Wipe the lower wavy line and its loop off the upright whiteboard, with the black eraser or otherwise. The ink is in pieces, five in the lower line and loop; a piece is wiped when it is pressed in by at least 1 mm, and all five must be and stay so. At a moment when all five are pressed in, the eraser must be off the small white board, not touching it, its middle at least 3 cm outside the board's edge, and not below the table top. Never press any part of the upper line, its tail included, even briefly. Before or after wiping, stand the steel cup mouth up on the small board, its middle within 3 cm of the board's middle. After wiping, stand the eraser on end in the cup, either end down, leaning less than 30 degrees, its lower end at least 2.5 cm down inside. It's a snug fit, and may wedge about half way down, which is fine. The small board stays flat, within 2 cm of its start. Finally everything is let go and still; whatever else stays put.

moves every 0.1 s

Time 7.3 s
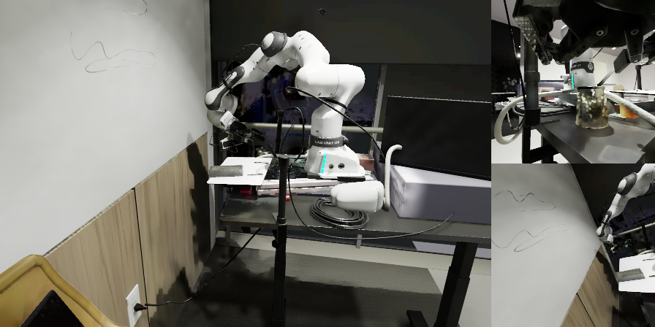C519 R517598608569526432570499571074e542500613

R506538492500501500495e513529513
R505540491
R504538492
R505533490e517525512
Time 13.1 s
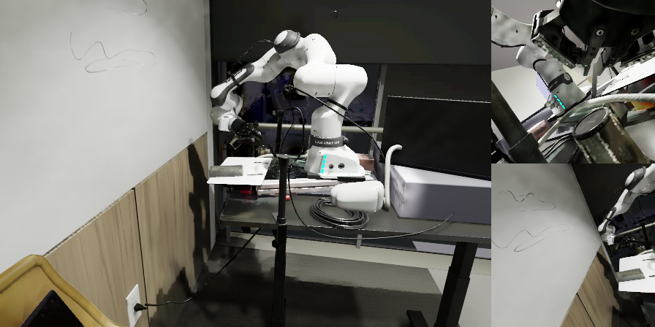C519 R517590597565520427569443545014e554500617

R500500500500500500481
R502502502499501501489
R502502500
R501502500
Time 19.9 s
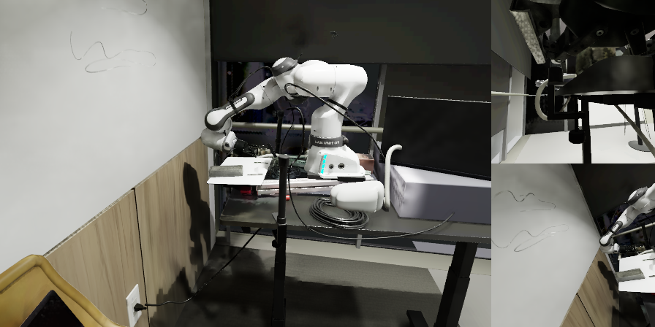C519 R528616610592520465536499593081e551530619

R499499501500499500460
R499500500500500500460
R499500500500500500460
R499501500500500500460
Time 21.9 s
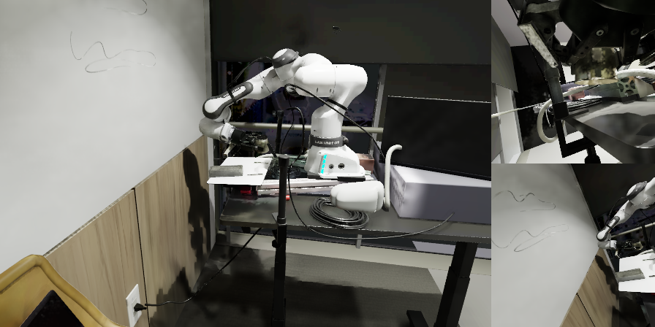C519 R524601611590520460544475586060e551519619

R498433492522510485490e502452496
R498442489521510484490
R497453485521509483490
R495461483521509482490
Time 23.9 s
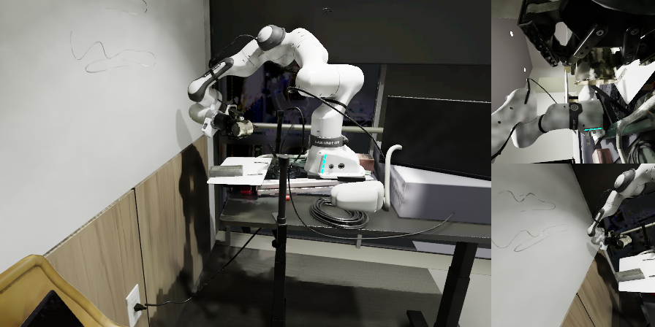C519 R502576582574510434503401488060e535495607

R498490471519508478490
R499491471518508478490
R502492471518508477490
R503493471517508477490
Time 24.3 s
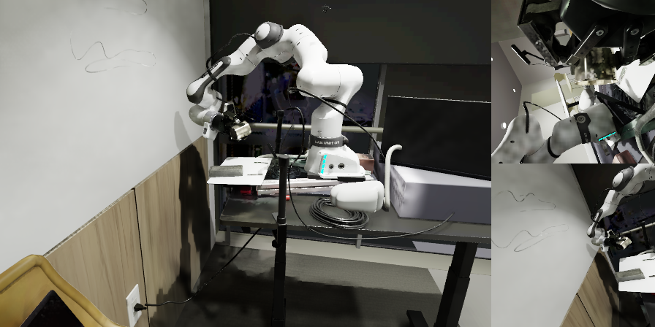C519 R500577575570509429482406470060e532491603

R505494470517508476490
R506494469516508476490
R508495469516508476490
R510496469516507476490
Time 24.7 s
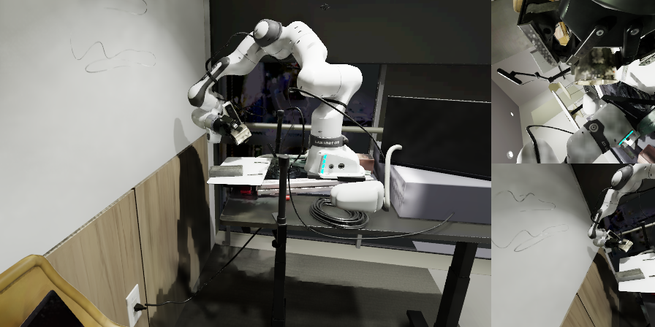C519 R500579568566507425460419457060e531488601

R511496468516507475490
R512496468515508475490
R512497467515508474490
R512498468515508474490
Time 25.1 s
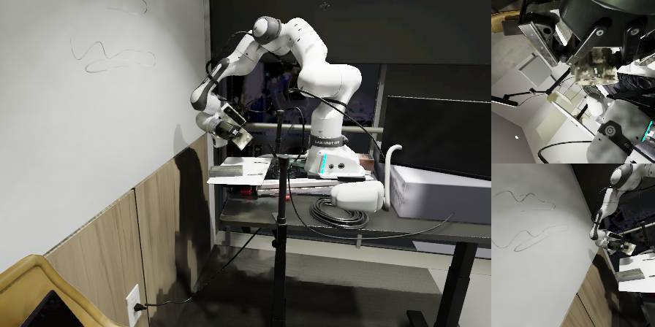C519 R501582561561506421440438449060e530485598

R512499468515508474490
R512499469515508474490
R512500469515508474490
R511501470514508474490
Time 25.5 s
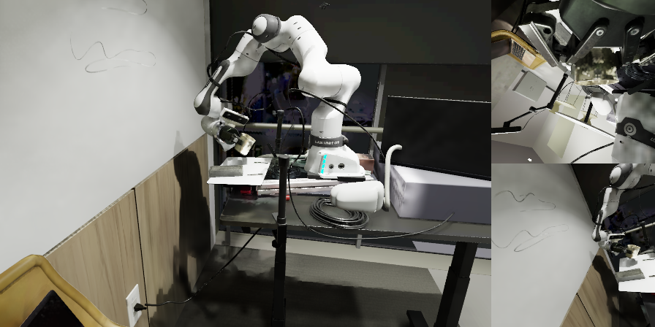C519 R503586554555507417424463447060e529482596

R511503473513507475490
R510504477511506477490e494494490
R509504480509505479490
R507499484505504485490
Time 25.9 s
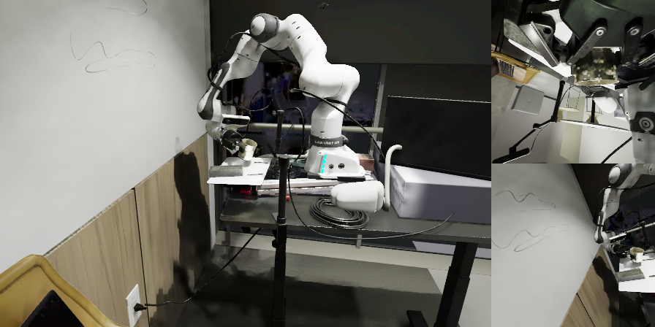C519 R505590550551508414416484448060e528481593

R505498487503503488490
R504497489502503489490
R504498490501502489490
R504499489501502489490
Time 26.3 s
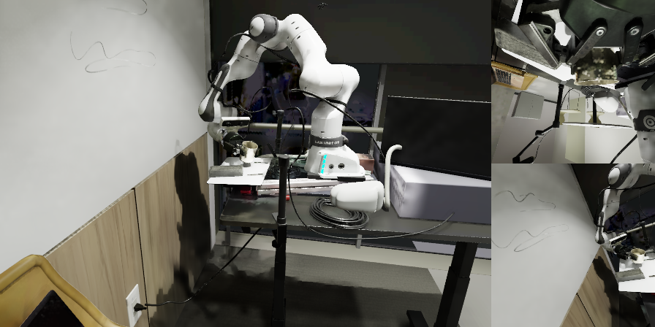C519 R506592550549509414414492450060e527482593

R504500488501502489490
R503501487500503489490
R503499487499502490490
R502497488498502492490
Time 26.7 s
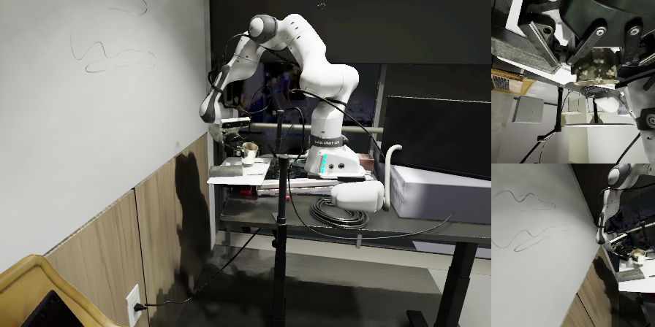C519 R506594550548510413413498451060e526482593

R502496488497501493490
R501495488496501494490
R502495488496501494490
R501495488496501494490
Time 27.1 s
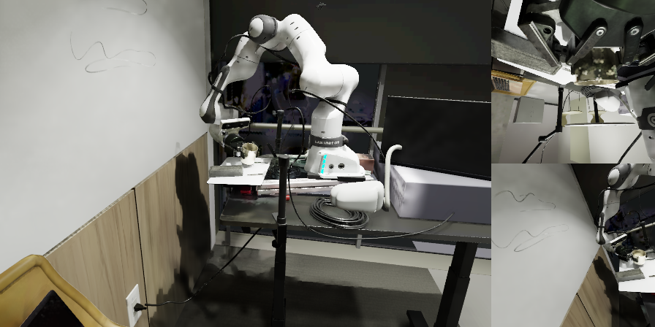C519 R506594549548509413412499452060e526482593

R502495490496500495490
R501494493497500496490
R500494496498500498490
R499495499
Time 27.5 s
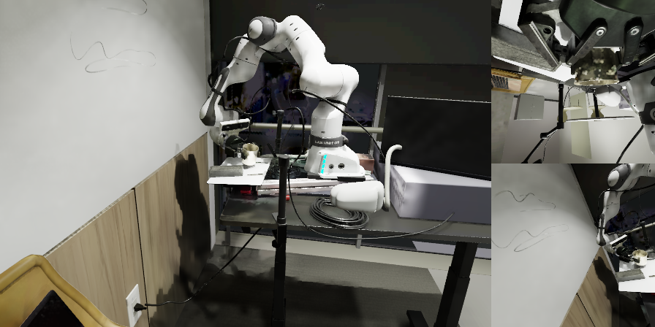C519 R507594547548505412412502452060e526483593

R499497501
R499497501
R499498501
R499498501
R499498502
R499499502
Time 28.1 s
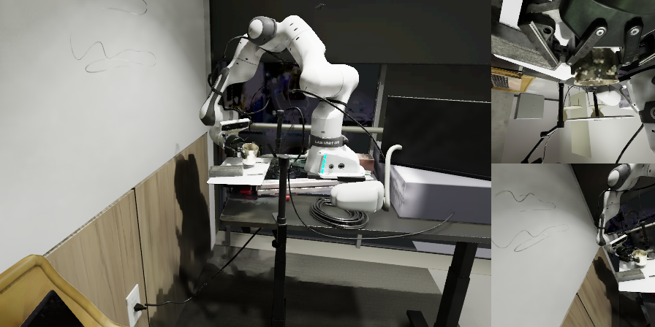C519 R507593547548505412412502452060e526483593

R500499502
R500499502
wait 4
R500502501
R500506501
R500507500
R501510500
R501513500
R501514500
R501517500
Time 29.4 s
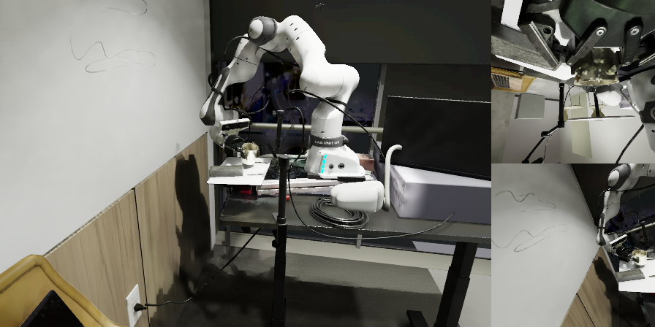C519 R507593547547505412412501453060e526484594

R501519500
R501520501
R501519500500499500514
R500500500500500500500
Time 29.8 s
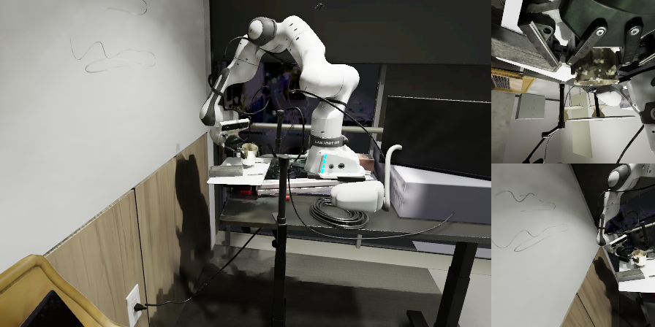C519 R506594547547505412412502453062e526484594

R500500500
hold
R500501500500500500491
R500502500500500500490
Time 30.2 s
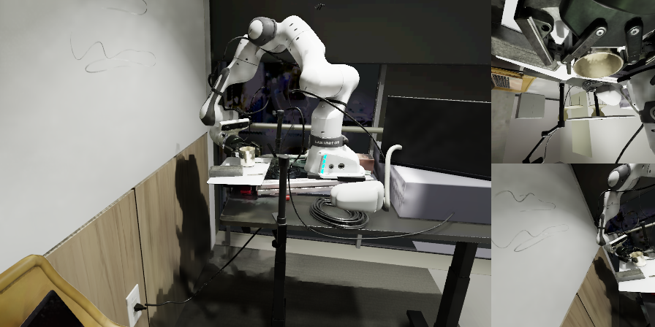C519 R506593547547504412412502453068e526484594

R500502500500500500492
R500502500
R500502500
R497485505502496503524
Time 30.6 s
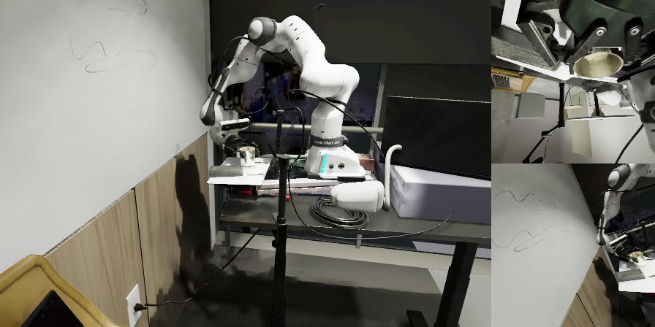C519 R506593547547504412412502453065e526483593

R495468510504492507524
R491454513507486511522
R490448515510481515513
R488459510512477517500
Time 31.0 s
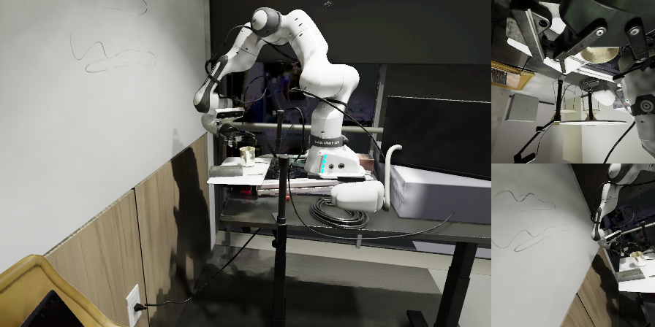C519 R502581550555513417417496444088e528475588

R487473503513476518500
R486490496512475517500
R484502492511475517500
R481513490511476518500
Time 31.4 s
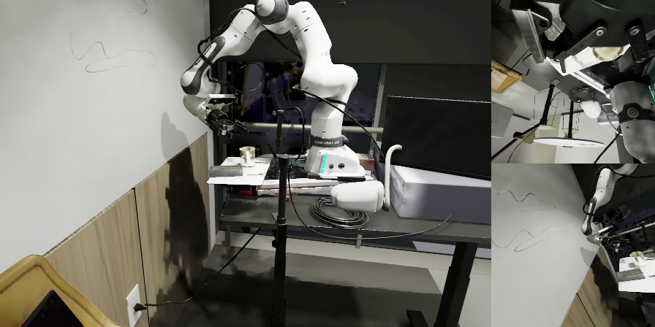C519 R496575548568531434433491426088e529466578

R479518490511476518500
R477520490511476518500
R475521491511476518500
R474521490510477518500
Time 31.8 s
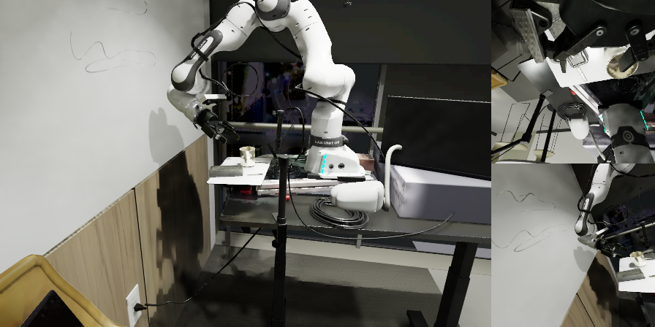C519 R489579542574549454452490413088e526464570

R473521490510477518500
R473521490510477518500
R474520491509478517500
R479516494507482514500
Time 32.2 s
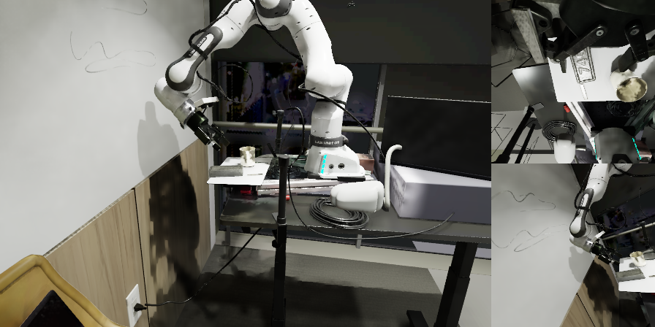C519 R481584537572564474472493404088e524463564

R482513496506484512500
R484512499506486510500
R486511500505488509500
R487510499505489508500
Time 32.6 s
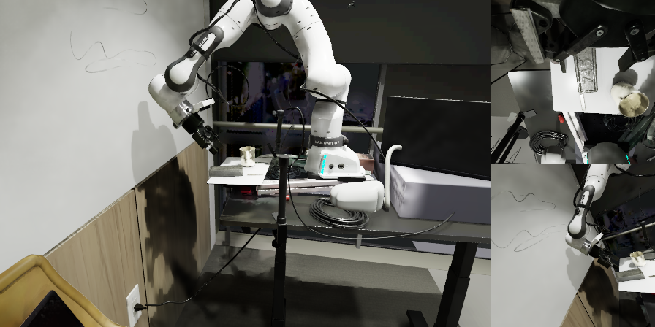C519 R477587535569571485483496401088e523463560

R489509499504490507500
R490508500504491507500
R490508499504491507500
R490508499504492507500
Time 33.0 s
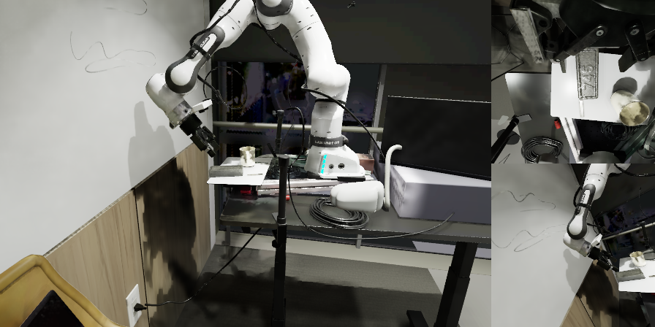C519 R475588534566574491490497401088e522463559

R491508499504492506500
R493506501503494505500
R496505502503495504500
R497504503502497503500
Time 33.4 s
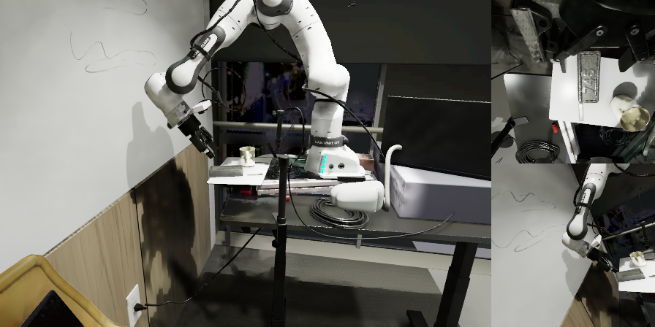C519 R474589533565576495493498400088e522463558

R497504503502497503500
R497504503502497503500
R499503502502497502500
R501502501
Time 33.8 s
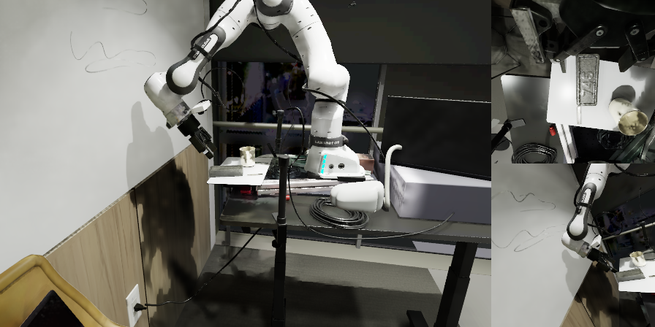C519 R473590533563577497496500400088e522463557

R502502500
R502501501
R501500502
R501500502
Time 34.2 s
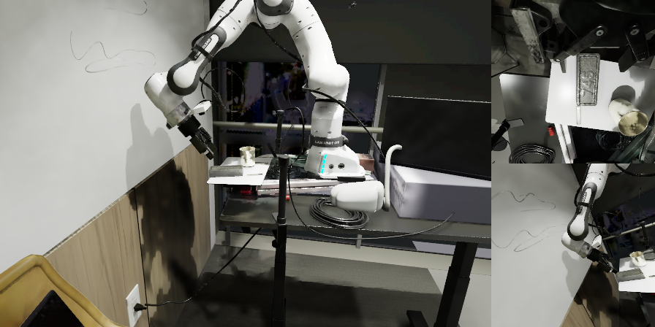C519 R473590533563577498497500400088e522463557

hold
hold
hold
hold
hold
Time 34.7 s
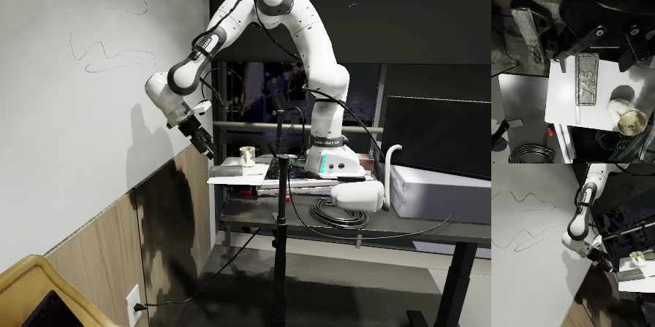C519 R473590534563577498497500400088e522463557

R506511499500501500488
R511521499500501500488
R513523499500501500490
R512524499
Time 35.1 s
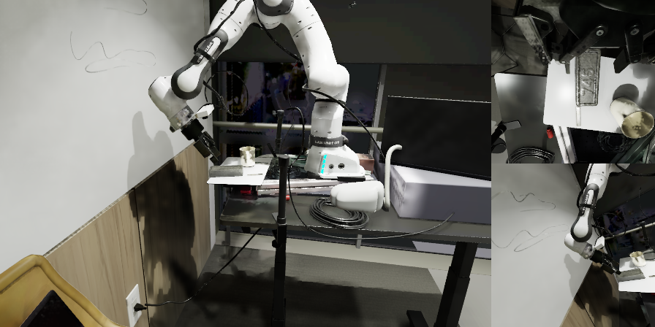C519 R476594534563578498496501400076e522463557

R509523499
R505522498
R503521498
R501517497
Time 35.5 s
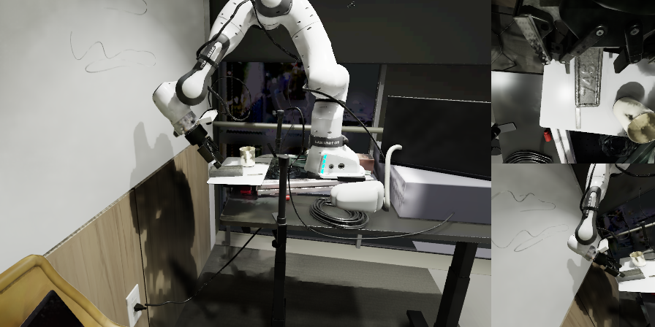C519 R478599534562578498496501400076e521463557

R500515497
R500515497
R499515498
R500516498
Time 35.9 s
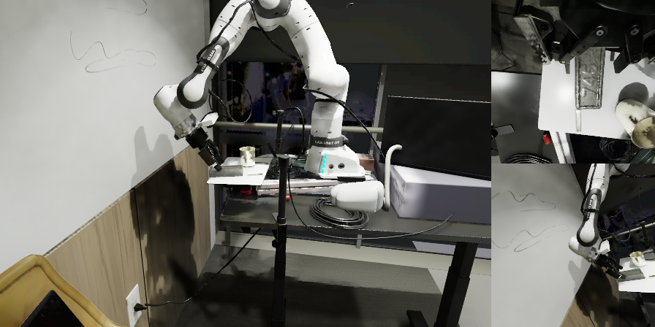C519 R479602534562578498496501400076e520465558

R499515497
R499513497499501499492
R499510497499501499492
R498508497499500499494
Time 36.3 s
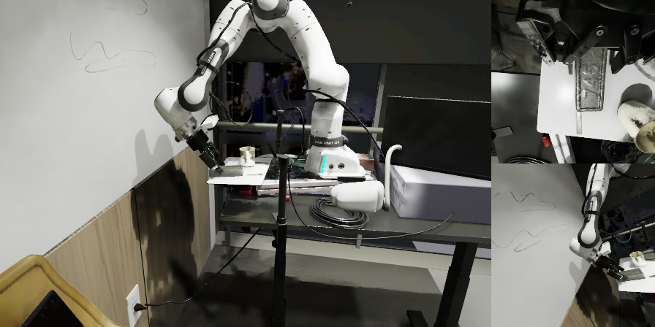C519 R479604534562578498495501400067e519466558

R498506497
R498506497
R498506497
R498505498
R497504498
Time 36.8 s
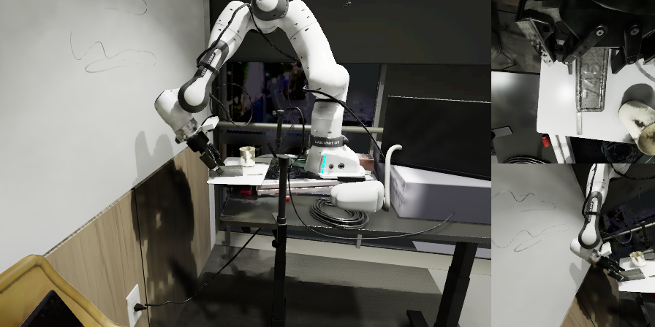C519 R480605534563578498496501400068e518466559

R496502498
R496500499
R497499499500501500493
R499498500500500500493
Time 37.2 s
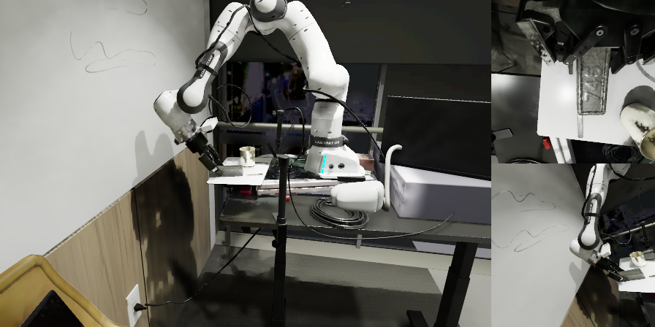C519 R479606534563578497495500400064e518467559

R500498500500500500494
R501498500
R501498500
R502498501
R502498501
R502498501
R502498501
R502498501
R502498501500500499460
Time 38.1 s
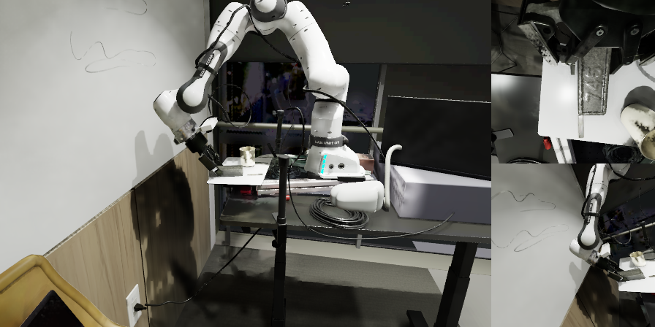C519 R478606533563578497495500400060e518467559

R501499501500500499460
R501499501500500500460
R500500500500500500460
R500500500500500500460
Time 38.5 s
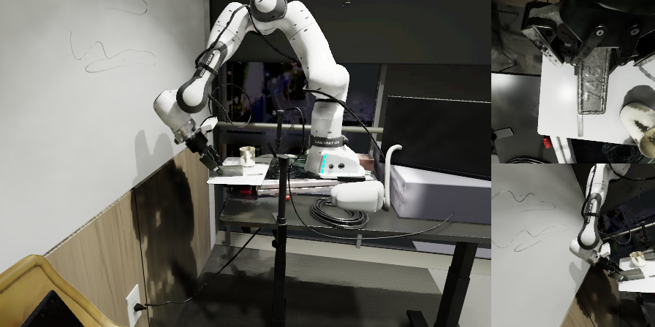C519 R479605534563578497495500400049e518467559

R500500500500500500460
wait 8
R500483497501499503490
R499466495503498506490
R496446490506496511490
R496431487509495515490
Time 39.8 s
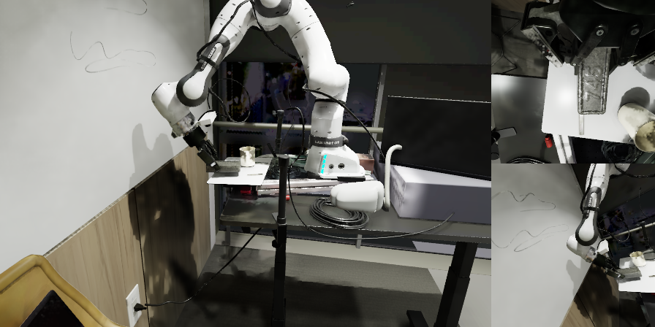C519 R475598531558581501498502400049e522463556

R492426480511494518490
R489427476513493520490
R484434472514493521490
R480440470514493521490
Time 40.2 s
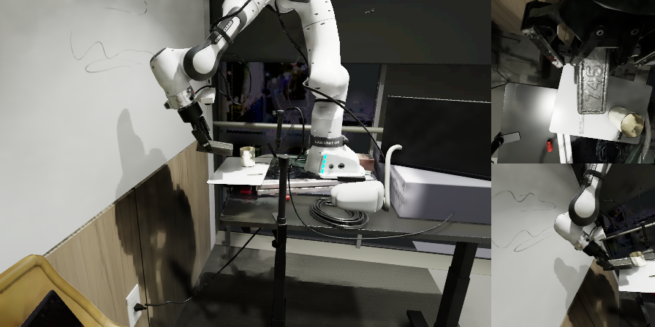C519 R469577523540590515504515401049e537451546

R476447470515492521490
R472451472515492521490
R467453471515492521490
R463453469514492521490
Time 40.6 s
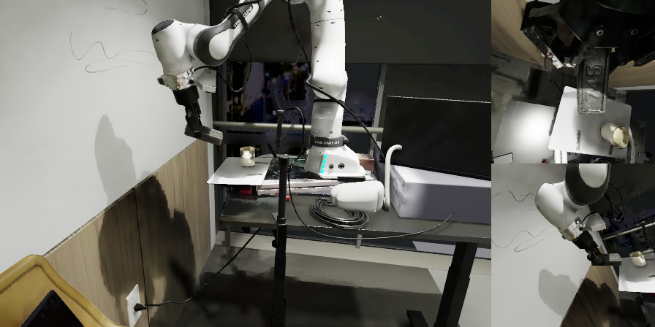C519 R460561514518593533507532406049e546446537

R460452467513491521490
R459452466513491521490
R458451464512492520490
R457451462512492520490
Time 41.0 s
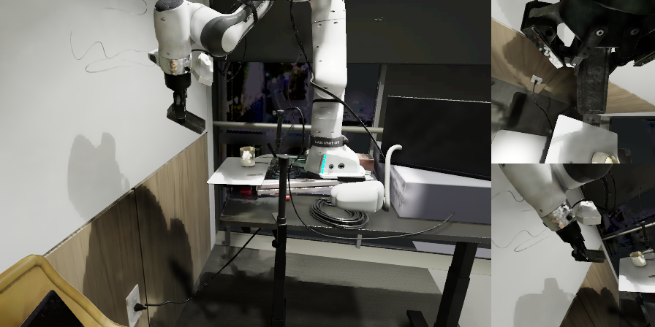C519 R449546504493588547507548412049e549446533

R455452460511492520490
R453455458509492519490
R452459456508493518490
R451461456507493517490
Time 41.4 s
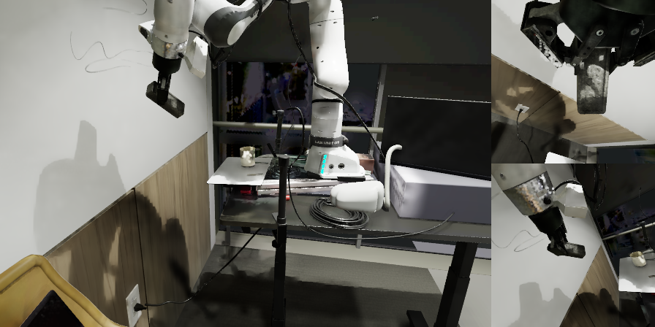C519 R436530493469577556501559419049e546447530

R449463455505493516490
R448465454504493516490
R447465454503493516490
R447466454502493515490
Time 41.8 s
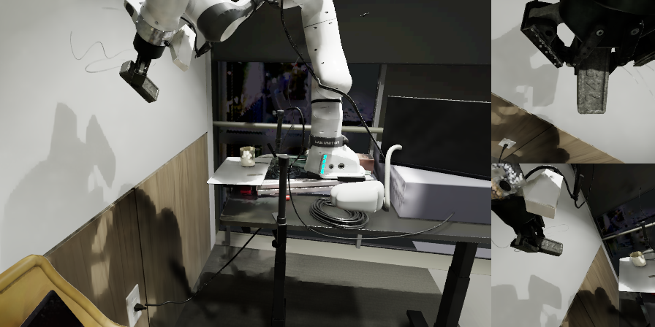C519 R422515482449565557495564423049e539451527

R447467454502494515490
R447467454502494515490
R447469454501494514490
R448471454501493514490
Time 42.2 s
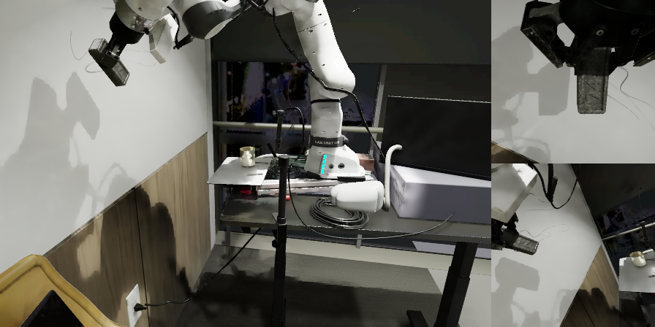C519 R408502470434552555488564424049e532456523

R455477460501494511490
R462483465501495509490
R475493475501497504490
R484500482
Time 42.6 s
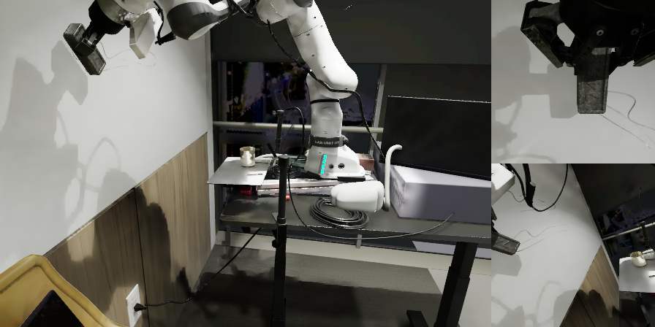C519 R398495463427544552484563424049e526461518

R491504487
R494505490
R496505491
R496505491
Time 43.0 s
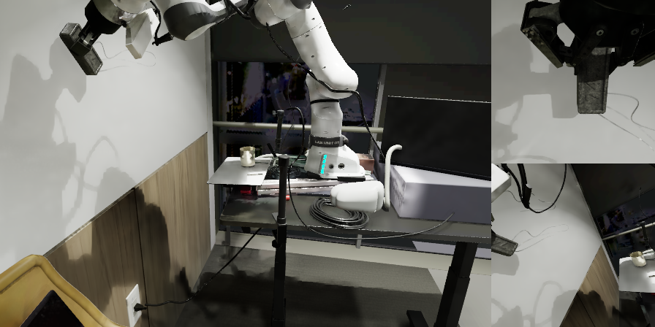C519 R397495462427544552484563424049e525463517

R497504492
R497503495
R498501498
hold
